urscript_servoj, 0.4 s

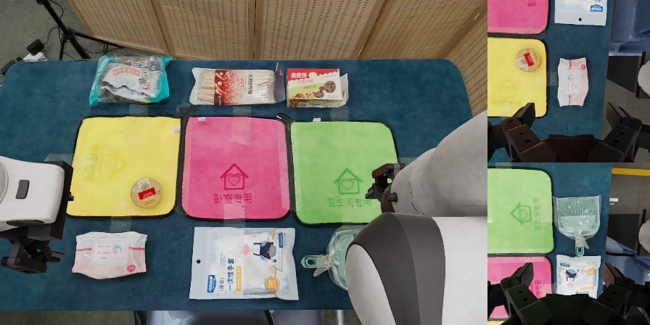R joints 0 -41 1 -153 0 112 45, 327 -248 307, -1 -1 -100, -100 -1 1, 85. L joints 1 -40 1 -154 -1 112 44, 325 254 299, -3 -2 -100, -100 -4 3, 85. Camera 241 -33 819, 35 -1 -94, 0 -100 1
servoj([-0.0013, -0.7175, 0.0145, -2.6790, 0.0008, 1.9529, 0.7839]) # right
rq_move(0) # right
servoj([0.0175, -0.6982, 0.0090, -2.6825, -0.0137, 1.9517, 0.7725]) # left
rq_move(0) # left

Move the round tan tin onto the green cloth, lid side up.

servoj([-0.0058, -0.5987, 0.0185, -2.6668, -0.0044, 2.0389, 0.9412]) # left
